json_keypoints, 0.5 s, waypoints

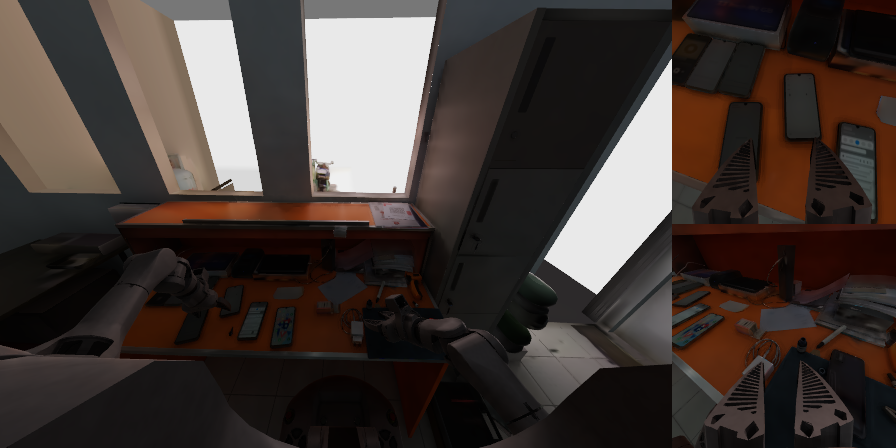R 251 -119 78, 65 37 -67, 50 -87 0, 60. L 293 524 52, 36 12 -93, 30 -95 0, 101. Base. Camera -232 24 735, 89 1 -46, 1 -100 0
{"right": {"points": [173.5, -164.0, 157.6, 231.0, -84.4, 77.8, 271.2, -153.8, 77.8]}, "left": {"points": [250.5, 510.7, 162.9, 311.6, 466.8, 51.5, 275.1, 582.2, 51.8]}, "base": [0.0, 0.0, 0.000]}

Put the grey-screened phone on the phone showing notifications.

{"right": {"points": [173.5, -164.0, 157.5, 231.2, -84.7, 77.7, 271.1, -154.0, 77.8]}, "left": {"points": [250.5, 510.8, 163.0, 311.6, 467.0, 51.6, 275.1, 582.3, 51.9]}, "base": [24.8, -4.1, 0.000]}
